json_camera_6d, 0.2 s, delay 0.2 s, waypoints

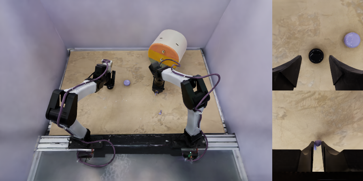R 146 5 1050, 6 27 96, 98 16 -11, 18. L -190 -70 1033, 13 -29 95, 99 15 -9, 65. Camera 950, 0 -49 -87
{"right": {"position": [0.146, 0.005, 1.050], "rotation": [0.182, -0.948, 0.260, 0.982, 0.160, -0.105], "gripper": 0.018}, "left": {"position": [-0.190, -0.070, 1.033], "rotation": [0.116, -0.946, -0.303, 0.985, 0.148, -0.087], "gripper": 0.065}}

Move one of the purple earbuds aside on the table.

{"right": {"position": [0.132, 0.015, 1.017], "rotation": [-0.219, -0.930, 0.295, 0.975, -0.200, 0.092], "gripper": 0.000}, "left": {"position": [-0.190, -0.069, 1.034], "rotation": [0.120, -0.946, -0.302, 0.983, 0.155, -0.094], "gripper": 0.065}}
